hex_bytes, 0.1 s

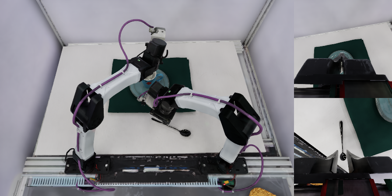R 66 886 371, -18 98 9, 48 0 88, 31. L 17 730 644, 12 42 90, 99 5 -16, 3. Camera 957, -3 87 48, 100 3 0

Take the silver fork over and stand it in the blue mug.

7FE8057F7800800800A078047FD7F97F57FE801FFF
